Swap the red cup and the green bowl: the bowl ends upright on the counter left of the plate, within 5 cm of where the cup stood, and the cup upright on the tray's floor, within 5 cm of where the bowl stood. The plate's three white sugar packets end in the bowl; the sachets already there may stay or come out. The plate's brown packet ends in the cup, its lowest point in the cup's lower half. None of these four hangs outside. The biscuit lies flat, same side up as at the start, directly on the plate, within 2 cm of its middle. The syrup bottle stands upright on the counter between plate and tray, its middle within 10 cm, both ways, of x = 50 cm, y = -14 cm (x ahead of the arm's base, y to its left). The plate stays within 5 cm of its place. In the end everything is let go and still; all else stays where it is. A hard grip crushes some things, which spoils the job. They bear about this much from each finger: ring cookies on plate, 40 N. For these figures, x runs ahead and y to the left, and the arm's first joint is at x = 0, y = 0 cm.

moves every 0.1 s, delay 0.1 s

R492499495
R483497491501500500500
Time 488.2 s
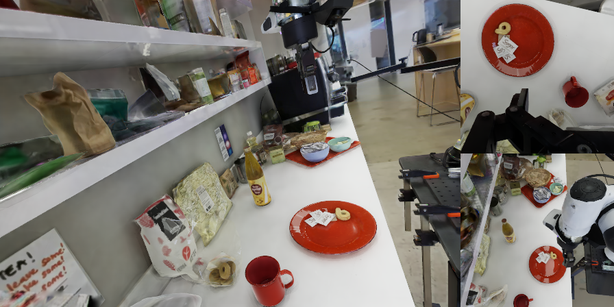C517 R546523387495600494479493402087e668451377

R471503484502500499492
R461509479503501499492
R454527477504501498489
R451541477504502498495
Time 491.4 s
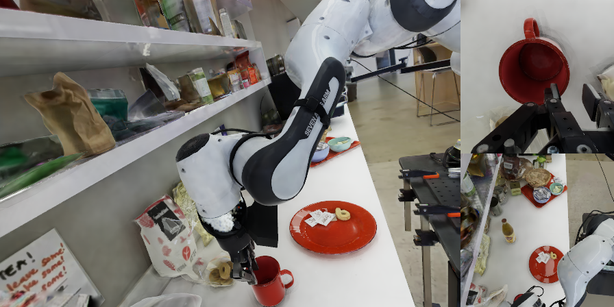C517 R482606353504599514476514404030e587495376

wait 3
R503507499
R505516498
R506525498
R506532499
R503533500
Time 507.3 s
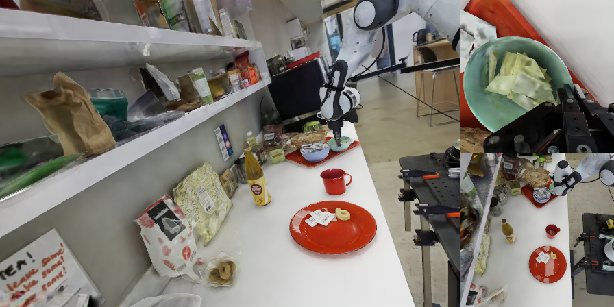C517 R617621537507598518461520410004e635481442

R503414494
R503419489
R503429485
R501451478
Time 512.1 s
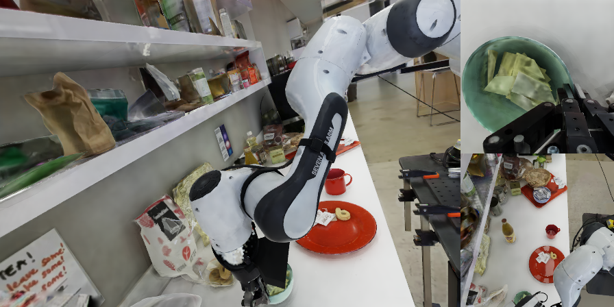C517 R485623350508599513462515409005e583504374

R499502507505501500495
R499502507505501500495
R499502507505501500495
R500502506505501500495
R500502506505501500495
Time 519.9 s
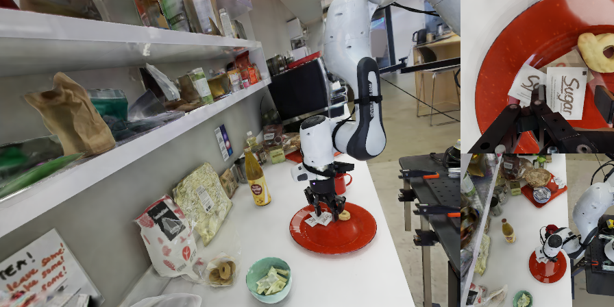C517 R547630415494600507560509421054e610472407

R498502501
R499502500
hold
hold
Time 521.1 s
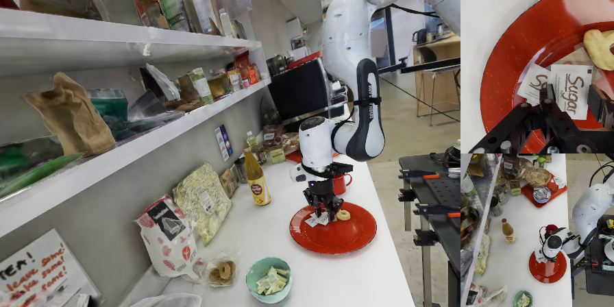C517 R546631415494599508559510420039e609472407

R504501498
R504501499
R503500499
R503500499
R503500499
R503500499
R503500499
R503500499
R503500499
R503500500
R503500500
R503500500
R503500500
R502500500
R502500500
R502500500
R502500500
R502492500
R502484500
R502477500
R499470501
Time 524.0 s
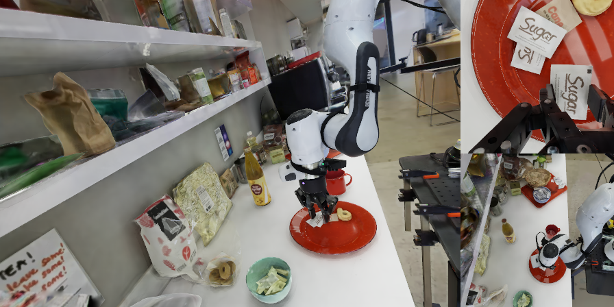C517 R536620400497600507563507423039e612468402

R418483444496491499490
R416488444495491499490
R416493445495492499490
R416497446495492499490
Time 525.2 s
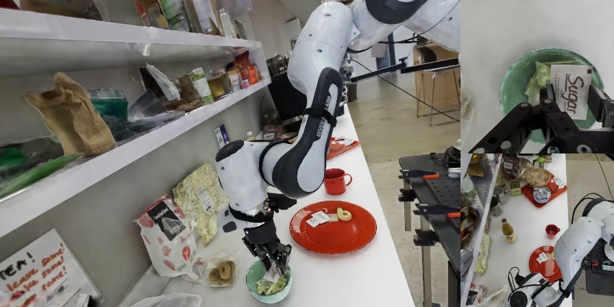C517 R495621363502600502575500434039e589491392

R481512504497498502490
R480504504498498503490
R481500505498498503490
R483499505499498503490
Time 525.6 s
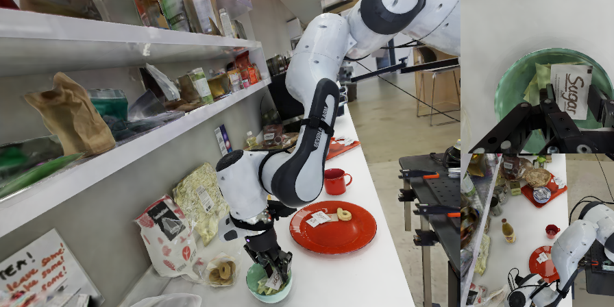C517 R494624363503600501575498434039e587495392

R483499505499498503490
R483499505499498503490
R484499504499498503490
R488499502499499502490
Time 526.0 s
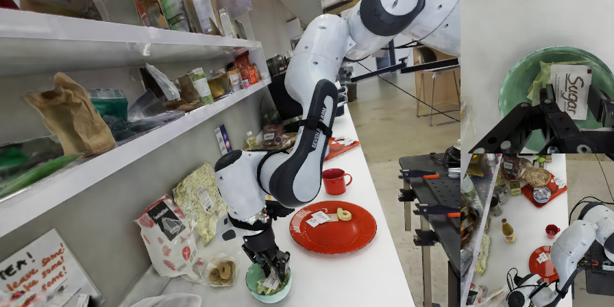C517 R492624364502600501576499435039e587495392

R493500500
R497499499
R500499498
R501499498
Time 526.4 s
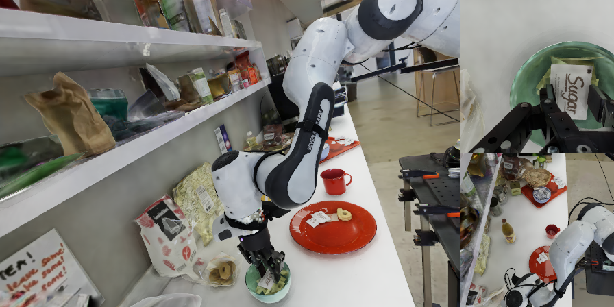C517 R489624364501600501576500435039e586497392

R502499499
R502499500
R502499500
R502499501
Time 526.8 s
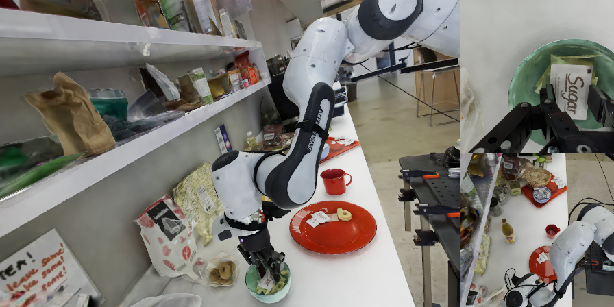C517 R489624364501600500576500435039e586497392

R502499501
R502499501
R502499501
R502499501500500500515
R502499501500500500515
R502498500500500500515
R502498500500500500509
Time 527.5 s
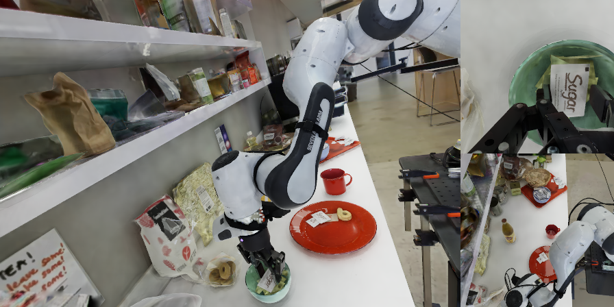C517 R489624364501600500576500435049e586497392

R502488500
R501479500
R502472501500497500500
R504468501500495500500
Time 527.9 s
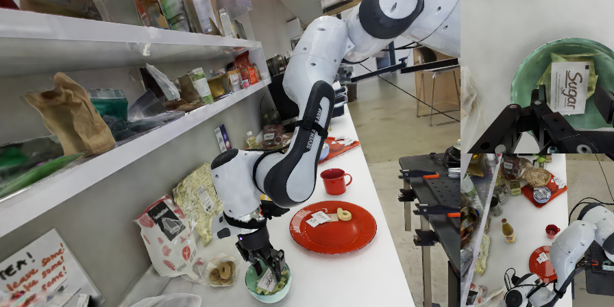C517 R489622364500600500576500435054e587496392

R514473509500491499500
R523479516500488498500
R536486530500486497500
R545491540500485497500
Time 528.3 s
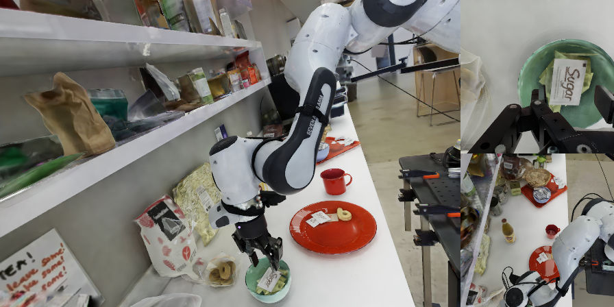C517 R490616366499600500582501442054e590490393

R554493551500482498500
R559494557500478500500
R564495560500475500500
R566495561500473501500
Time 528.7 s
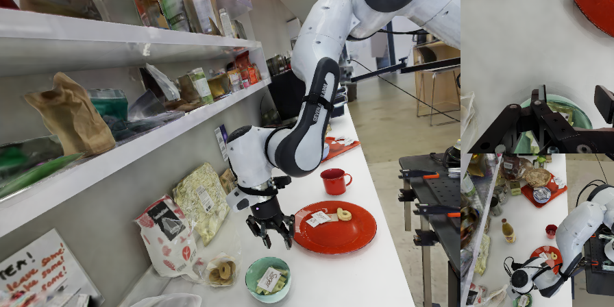C517 R503616382501600499591499458054e597483401

R566496559500472501500
R565497558501472501500
R563498556501473501500
R560499554501474501500
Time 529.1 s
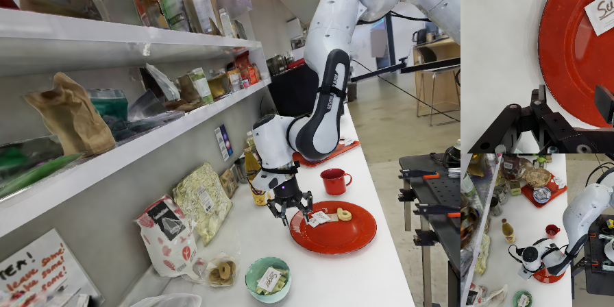C517 R522618401502600499599498483054e607475410

R552502546501476502500
R544504540501477502500
R531505527501481502500
R521505519501485502500
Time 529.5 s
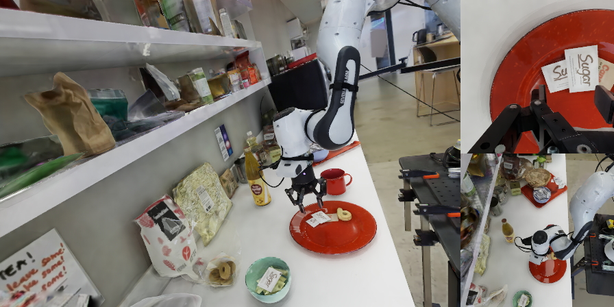C517 R539621417502600499600498506054e616471415

R509501510501490502500
R502497504501493502500
R497495502501496501500
R496494501502497501500
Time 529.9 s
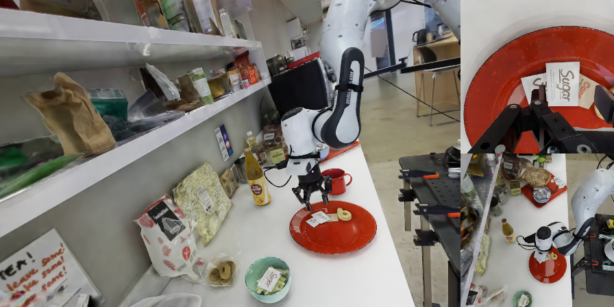C517 R544623420502600498599499515054e618471417

R495494501502497501500
R495494501502497501500
R496495501
R497496500
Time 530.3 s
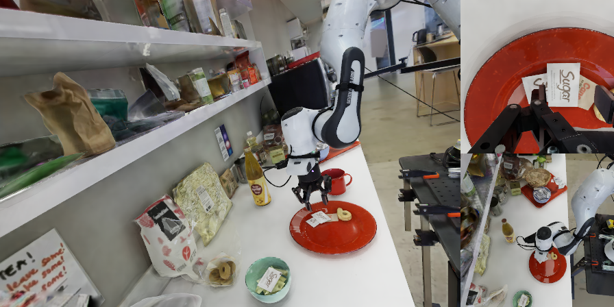C517 R543622420501600500599499517054e618471417

R498497500
hold
hold
hold
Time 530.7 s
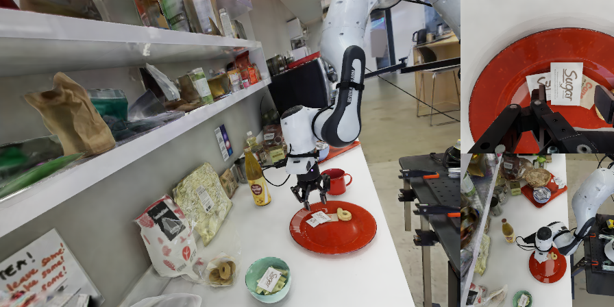C517 R543621420500600500598500518054e618470417

hold
hold
hold
hold
hold
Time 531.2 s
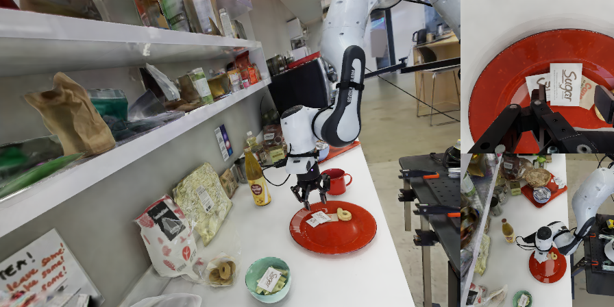C517 R543621421501600500598499518054e619470417

hold
hold
hold
R501510498500499501500
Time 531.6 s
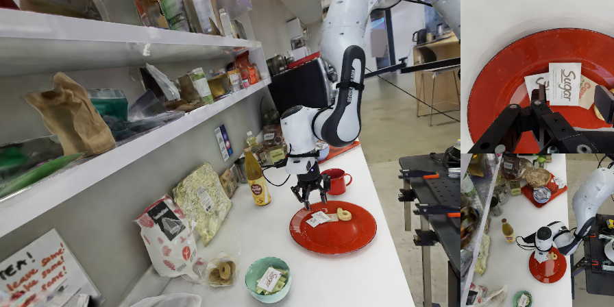C517 R543621420501600500598499517054e618470417

R502519496500497501500
R503527495499497501500
R501532495499498501500
R498529496
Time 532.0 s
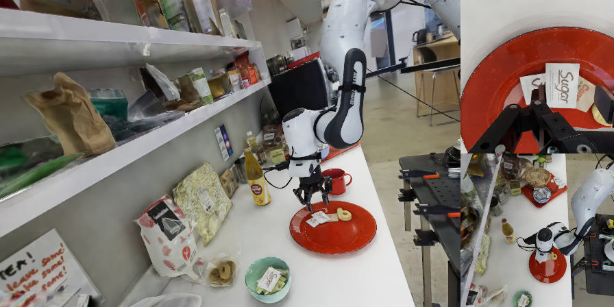C517 R545625420502600501598498520054e617472418

R495525497
R492518498
R491514499
R491510500
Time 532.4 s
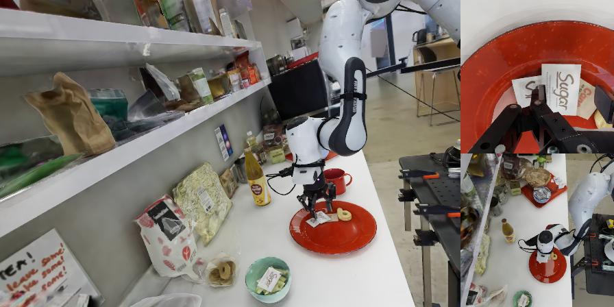C517 R546630419502600500598498520054e614475420

R491508500
R492507500
R492506500
R493506500
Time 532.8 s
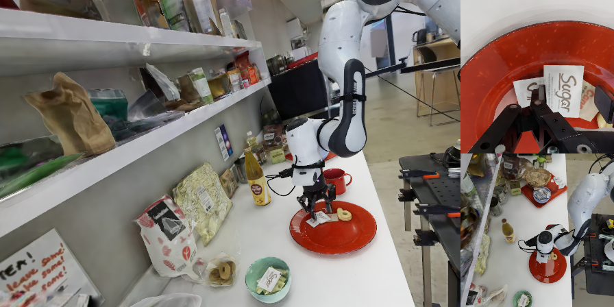C517 R546631419502600500598498520054e614476420

R493506500
R494506499
R496505499
R498503500
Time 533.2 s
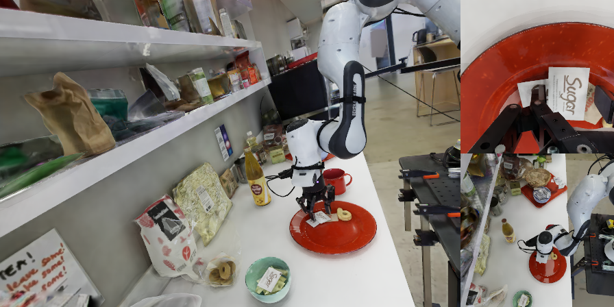C517 R544632419501600500598499520054e613476420

hold
hold
R501501500499500500488
R501501500499500500488
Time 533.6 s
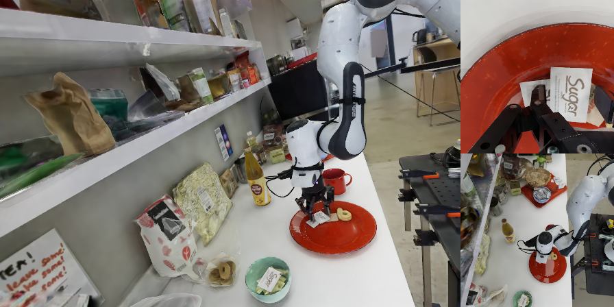C517 R543632419500600500598500520051e612477420

R502501500499500500460
R506502500499500499460
R506502500500500498460
R506502500500500498460
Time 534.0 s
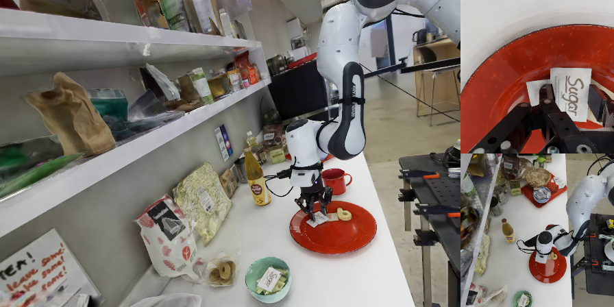C517 R542632419499600500598501520039e612477420

R506502500500500498461
R506502500
R506502500
R506502500
R506502500
R506502500
R506502500
R506502500
R506502500
R506502500
R506502500
R506494500
R506485500
R506477500
R506469500
R501467496
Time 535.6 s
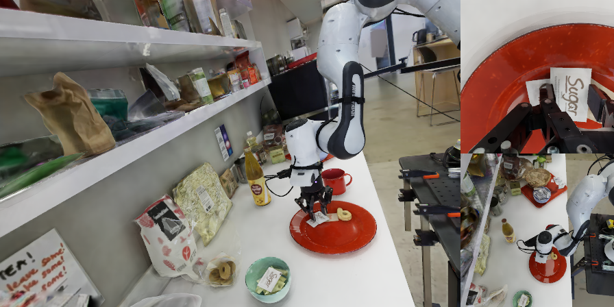C517 R542630419499600500598501519039e613476420

R498466492
R489469480
R480471471
R466472458
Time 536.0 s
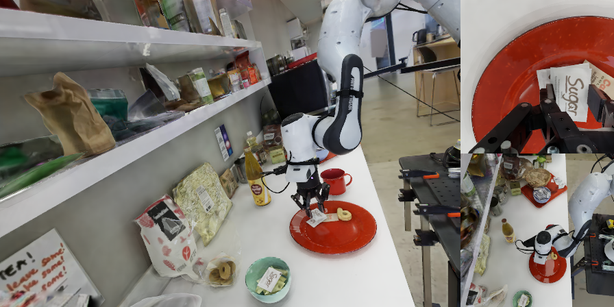C517 R539625415499600499598501519039e614474417

R454472449
R444472440
R438474435
R436478433
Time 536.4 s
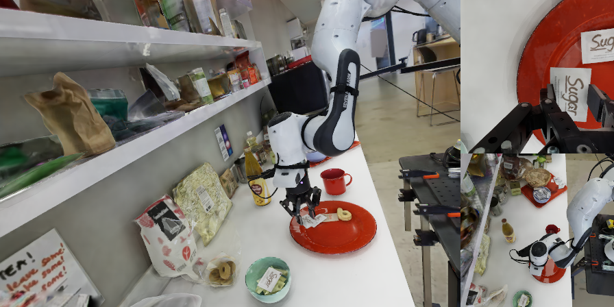C517 R524618399499600501598501521038e609475411

R435482434
R434487435
R434491436
R439494441498501498490
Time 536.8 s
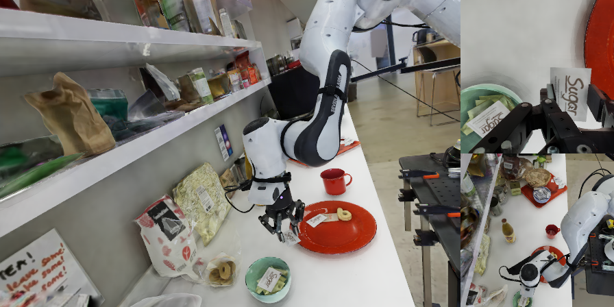C517 R508614382499600502598501522038e600480405

R444497447498501498490
R455501459498502498490
R464504470498502499490
R477511483
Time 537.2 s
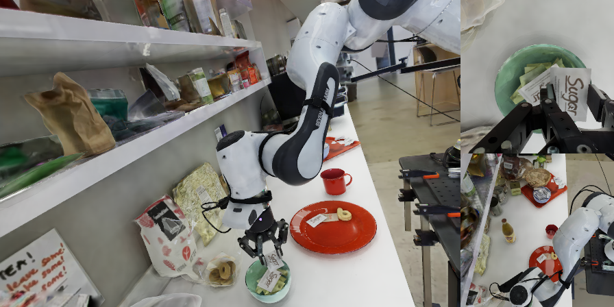C517 R494615367499600501598500522038e591490399

R486515492
R492517497
R493516498
R493508497
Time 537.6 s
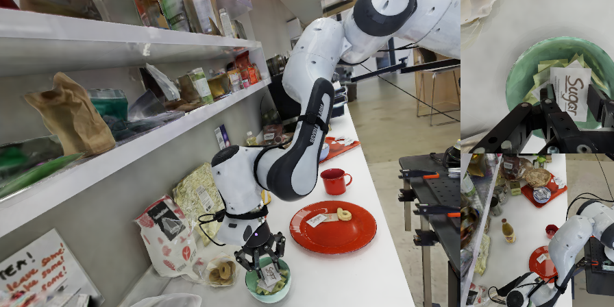C517 R491622364501600500598499521038e587496397

R492500497
R494499497
R495499497
R495499497
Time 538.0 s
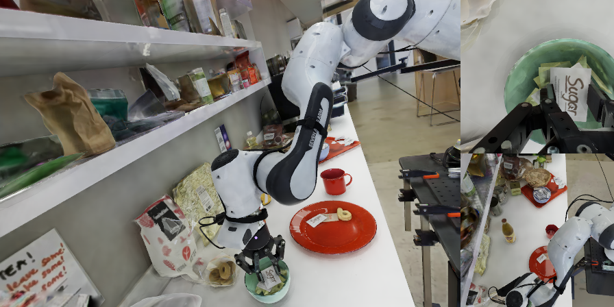C517 R490623364501600500598499520038e586498397

R495499497
R496499497
R497499498
R498499498
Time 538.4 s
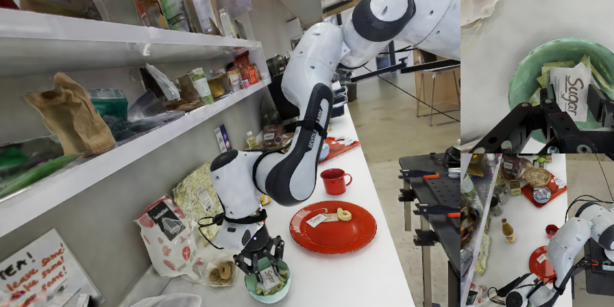C517 R489623364500600501598500520038e586498396

hold
hold
hold
hold
R501499499499500500516
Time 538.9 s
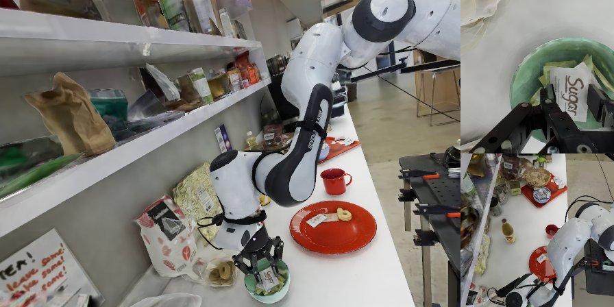C517 R489623364500600501598500520038e586499396

R501499499499500500516
R501499500499500500516
R501498500500500499510
R501486500
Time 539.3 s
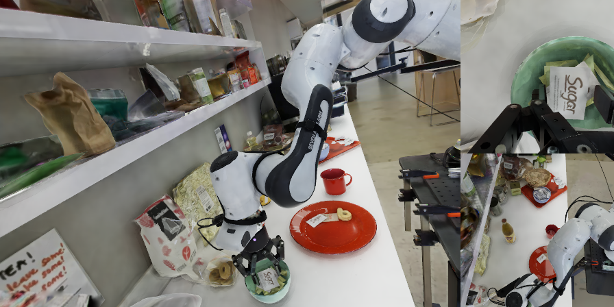C517 R489624364500600500598500520054e586499396

R501475501
R502469502
R506464503
R517469513501497498500
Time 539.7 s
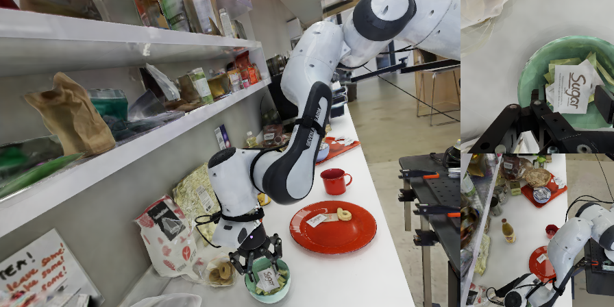C517 R487620363499600499598501519054e586498396

R527476522501496497500
R544484538501494496505
R556488550501494496505
R568490561500493497508
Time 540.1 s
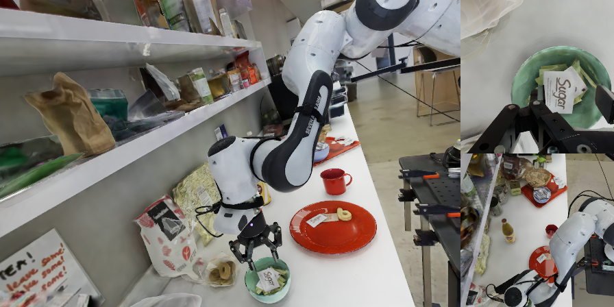C517 R491616369500600501598500520058e590492398

R575490566500492498500
R581492569500492498514
R584493568501492498511
R584495565501492498508
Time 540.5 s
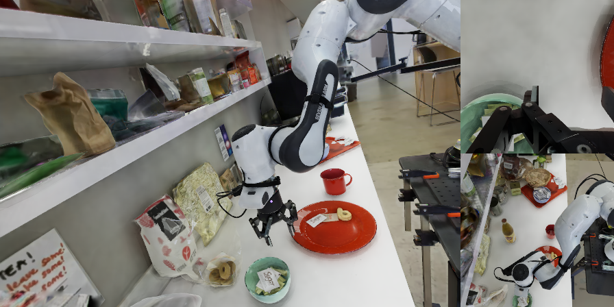C517 R507617389502600500597498525071e599483407

R582497563501491499500
R574500556501491499500
R566503551502491499500
R552504538502492499500
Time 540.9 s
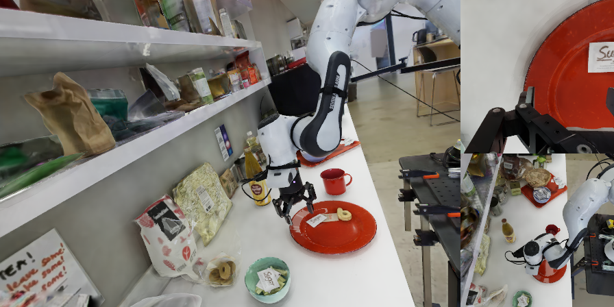C517 R530620410504600499595496530075e610475415

R540503528502493500500
R526499515502494500500
R517495507502495500500
R511492503503495501500
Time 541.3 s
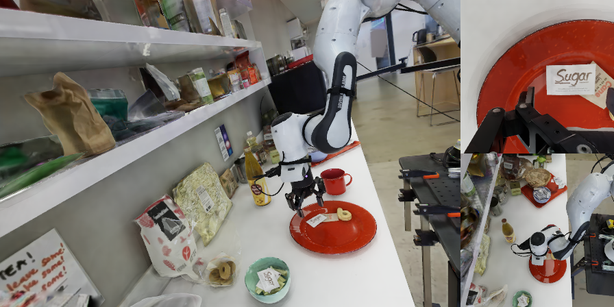C517 R538624417505600499595496531075e613474417

R509490502503495501500
R508491502503495501500
R509491502502496500500
R508492502502497500500
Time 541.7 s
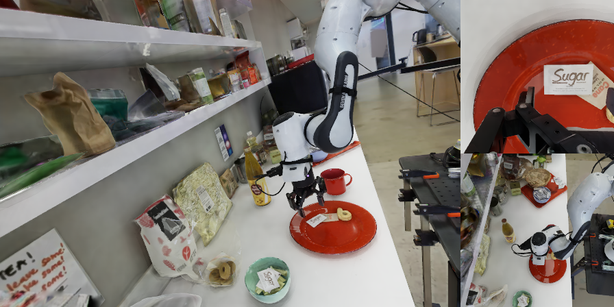C517 R538623417504600500594496533075e614473417

R506494502
R503497501
hold
hold
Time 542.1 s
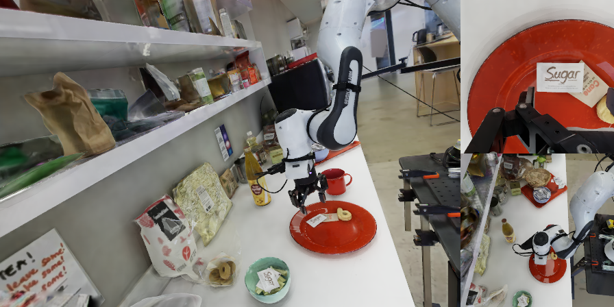C517 R540621417504600502593495535075e616471415

R498502499
R498502499
R498502498
R498502498
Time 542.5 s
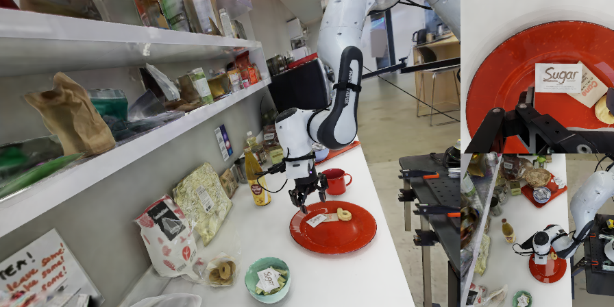C517 R541621418504600502593495535075e616471415

R498502498
R498502499
R499502499
R499502499
R499502500
R498501500
